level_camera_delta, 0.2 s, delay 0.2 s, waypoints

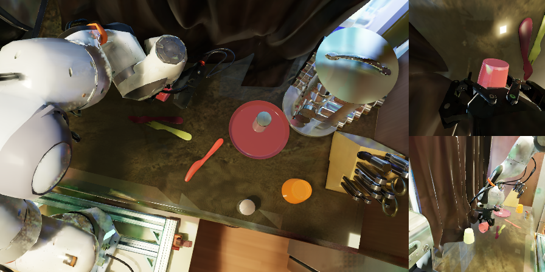R -144 1003 370, -22 97 12, -49 0 -87, 88. Camera 1024, 0 98 20, 100 0 0

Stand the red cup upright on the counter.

R498490492478503463500
